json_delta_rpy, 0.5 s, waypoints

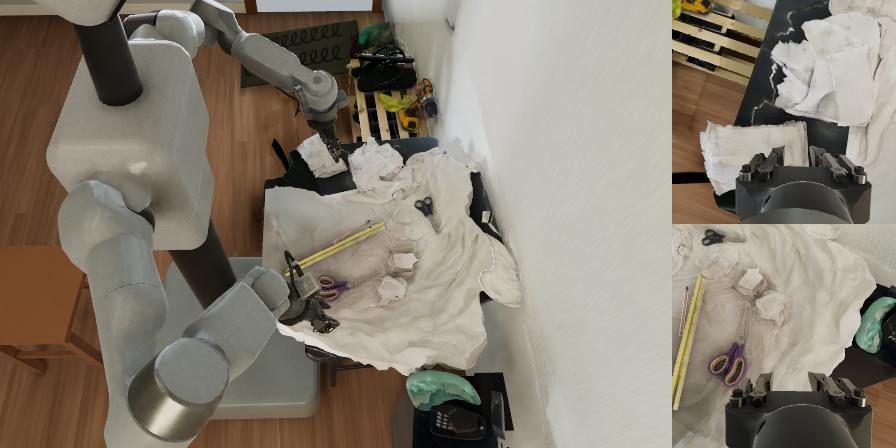R 347 -205 154, 41 22 -88, 47 -88 0, 46. L 358 338 72, 16 7 -98, 40 -91 1, 35. Camera 347 -623 1239, 1 52 -85, 100 -1 0

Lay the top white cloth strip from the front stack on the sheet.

{"right": {"position": {"x": -0.4, "y": 0.6, "z": 0.8}, "rotation": {"roll": 0.2, "pitch": 0.0, "yaw": 0.0}, "grip": 0.53}, "left": {"position": {"x": 2.0, "y": 2.0, "z": -10.0}, "rotation": {"roll": 0.2, "pitch": 0.2, "yaw": 0.1}, "grip": 0.38}}
